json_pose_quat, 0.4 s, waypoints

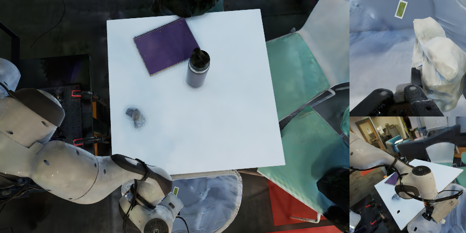R 461 -425 47, 1 0 -100, -99 10 -1, 39. Camera 529 -256 1116, 3 18 -98, 99 -12 0
{"arm": {"position": [0.461, -0.425, 0.047], "rotation": [0.006, -0.669, 0.743, -0.005], "gripper": 0.039}}

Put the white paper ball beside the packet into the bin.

{"arm": {"position": [0.463, -0.436, 0.007], "rotation": [-0.002, -0.676, 0.737, -0.001], "gripper": 0.000}}
